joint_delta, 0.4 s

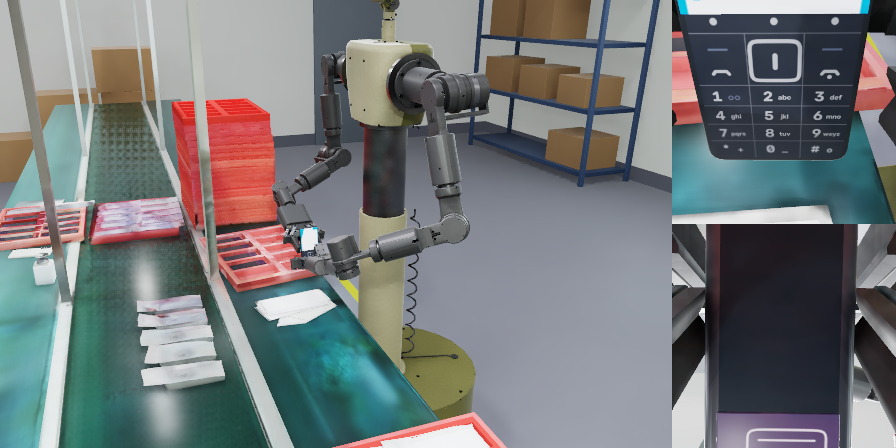R joints -93 95 78 -70 73 71 72, 343 94 164, -1 96 -28, -100 0 0, 54. L joints -86 -71 121 -83 -98 59 103, 342 100 129, 0 -96 -28, -100 0 0, 76. Torso joints 264. Base. Camera 833 1693 849, -32 -88 -34, -94 34 0

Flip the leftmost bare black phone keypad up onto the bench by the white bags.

R500500500500500500501489 L503499501500502495501474 B500500500
